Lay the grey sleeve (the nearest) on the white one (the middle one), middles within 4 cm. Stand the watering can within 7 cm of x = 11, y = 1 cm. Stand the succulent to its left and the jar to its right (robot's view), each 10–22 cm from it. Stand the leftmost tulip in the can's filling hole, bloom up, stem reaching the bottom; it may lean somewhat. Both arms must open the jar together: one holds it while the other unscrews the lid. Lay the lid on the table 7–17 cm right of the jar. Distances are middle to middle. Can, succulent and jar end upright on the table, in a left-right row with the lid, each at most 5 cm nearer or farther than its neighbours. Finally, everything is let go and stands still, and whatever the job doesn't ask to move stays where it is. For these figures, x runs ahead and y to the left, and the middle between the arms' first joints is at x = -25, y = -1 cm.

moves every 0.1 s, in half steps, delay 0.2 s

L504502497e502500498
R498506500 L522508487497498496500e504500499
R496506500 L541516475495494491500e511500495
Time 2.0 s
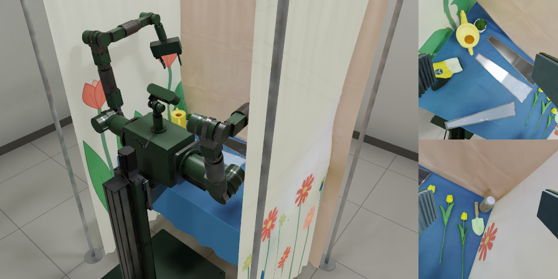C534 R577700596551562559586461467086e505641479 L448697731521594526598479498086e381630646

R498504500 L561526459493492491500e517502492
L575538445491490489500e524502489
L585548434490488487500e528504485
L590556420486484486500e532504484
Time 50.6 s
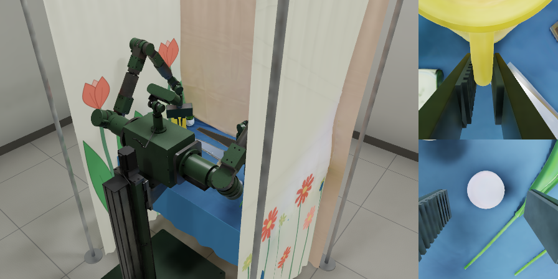C534 R536801619501600501597499525063e569666575 L452796735495596528599500516013e421654685

L500472498
L502478498
L503482492
L502480486
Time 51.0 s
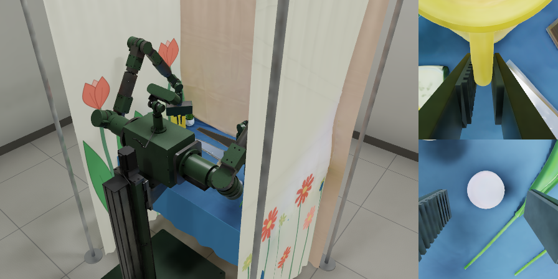C534 R536801619501600501597499525063e569666575 L452791734495596528599500517013e419652683

L502478484
L504476484
L504476484
L502478484
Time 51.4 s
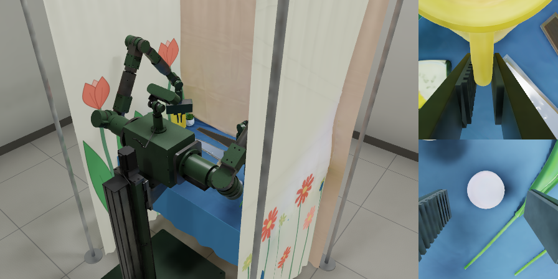C534 R536801619501600501597499525063e569666575 L453786731495596527599500516013e417649680

L502480486
L503490494
hold
hold
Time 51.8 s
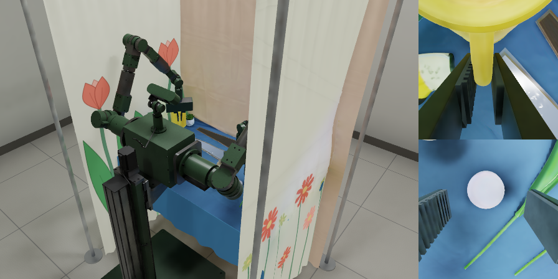C534 R536801619501600501597499525063e569666575 L453782728495596528599500516013e415647677

hold
L509498493e502500496
L531494478502502500490e512500485
L558490453502506498490e522500470
L580486427502508498490e529500457
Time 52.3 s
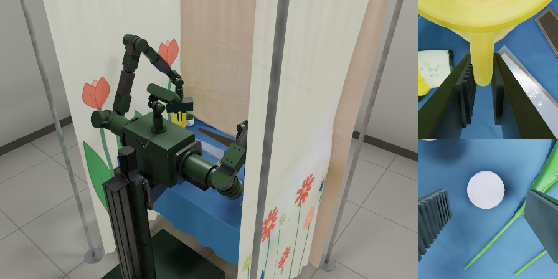C534 R536801619501600501597499525063e569666575 L456782725495596527599500517013e417647674

L593488403504508499490e537502446
L598492377504510497490e540506438
L593500352502512498490e541508432
L581506337500512500490e543514431
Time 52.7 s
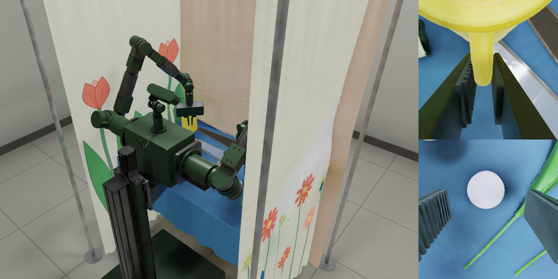C534 R536801619501600501597499525063e569666575 L475780705500595530599497511013e424648664

L564514327500510500490e541516430
L542520326498508502490e538520434
L522524337498508504490e534522440
L506526350498508504490e531522445
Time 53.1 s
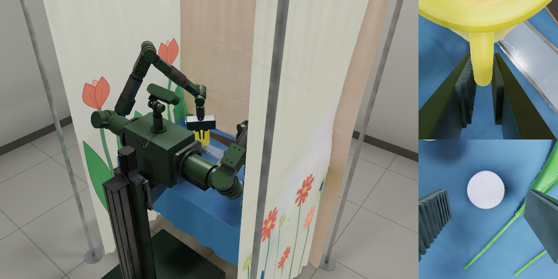C534 R536801619501600501597499525063e569666575 L490782668501596529600497505013e432651650

L495524376498506504490e524520457
L491518408498504504490e518516468
L492510449e510510481
L496504481e505504493
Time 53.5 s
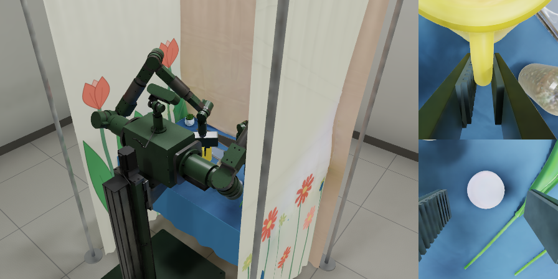C534 R536801619501600501597499525063e569666575 L490787641500596527600500501013e436654641

hold
hold
hold
hold
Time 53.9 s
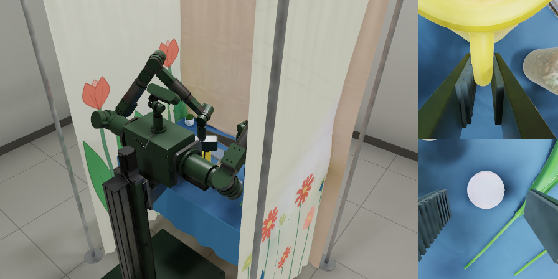C534 R536801619501600501597499525063e569666575 L489787638500596527600500500013e438655639

L502512500
L500524500
L498528500
L500528500e523522523
L500528500e526524531
L498524498
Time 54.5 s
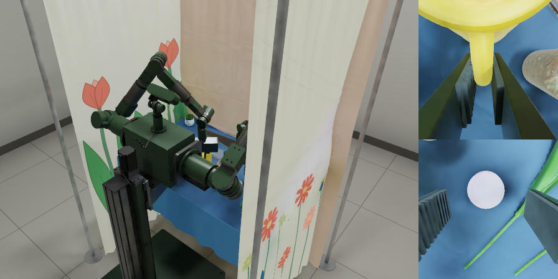C534 R536801619501600501597499525063e569666575 L490792639500596529600499501013e440657639

L498514498
L498510500
L500506500e512514530
L500506500e513514538
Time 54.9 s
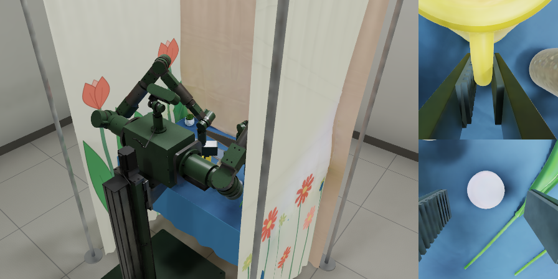C534 R536801619501600501597499525063e569666575 L489795639500596528600500501013e443660643

L500504498500502502524
L500502498500500502524
L498500500500500500514
hold
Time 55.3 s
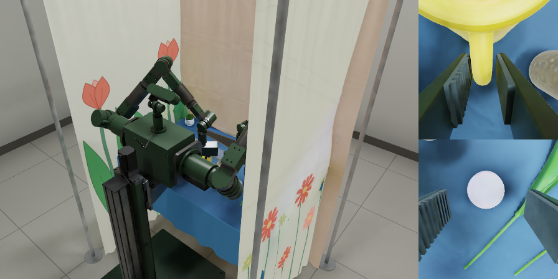C534 R536801619501600501597499525063e569666575 L490796639500596528600500501036e444662646

hold
hold
L500488500500500500517
L500476500500500500517
L502472500
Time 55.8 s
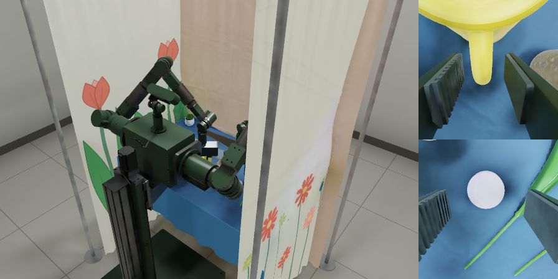C534 R536801619501600501597499525063e569666575 L489796639500596528600500500048e444661647

L500472500e492496533
L500472500e493498537
L500474498
L500474500
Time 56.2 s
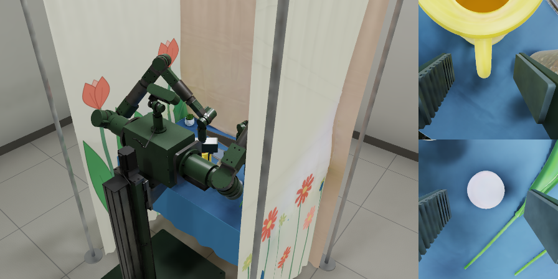C534 R536801619501600501597499525063e569666575 L489790639500596528600500501053e441659650

L500472500
L500484500e497502524
L500484500500500500533e499504528
L500476500500500500533
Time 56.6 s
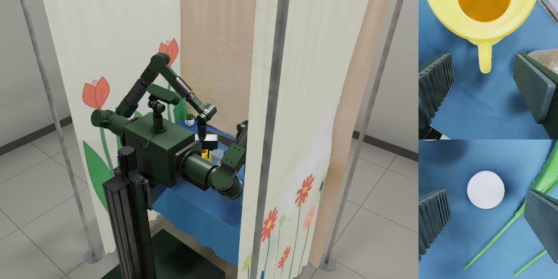C534 R536801619501600501597499525063e569666575 L490784639500596529600500500053e440658654

L500472500500500500517
L500472500
L500472500e492496519
L500472500e491498523
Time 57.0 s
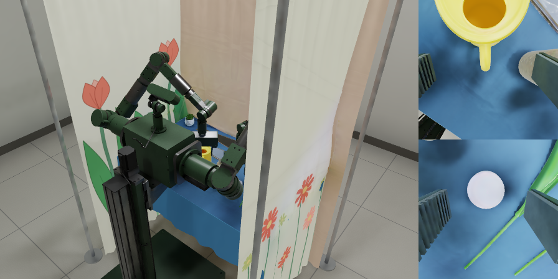C534 R536801619501600501597499525063e569666575 L489780639499596528600501500086e438657658

L502472500
L500474500
L500484500
L500496500
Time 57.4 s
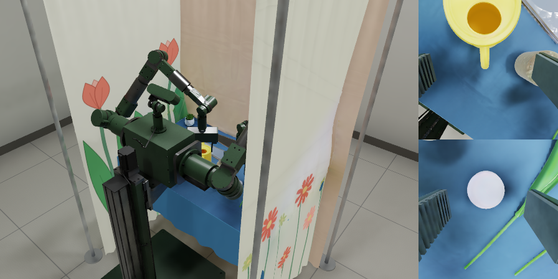C534 R536801619501600501597499525063e569666575 L489774639499596528600501500086e436656660

hold
hold
L503500508e498500504
L514504536500498498500e497500512
L527508574500496496500e493500521
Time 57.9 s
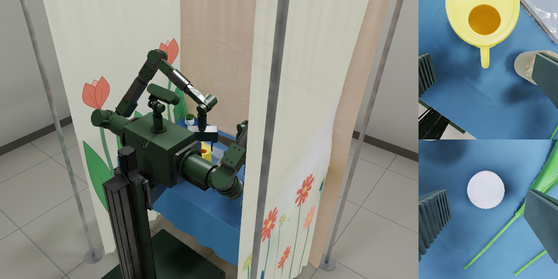C534 R536801619501600501597499525063e569666575 L490773639499596528600501500086e435656661

L535510611503494494500e492502529
L533512641505492495500e489502537
L525516670507490495500e488506545
L510518693509488495500e486508551
